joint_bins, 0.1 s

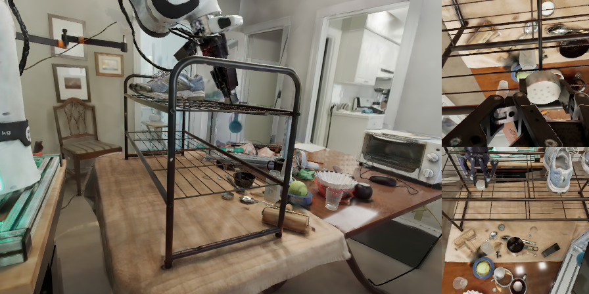R joints 11 -8 -18 -146 -13 161 12, 541 -55 339, 39 -8 -92, 14 99 -2, 40. Camera 201 -661 358, 45 86 -23, 89 -45 7

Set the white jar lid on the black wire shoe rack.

128 129 128 129 128 128 128 0
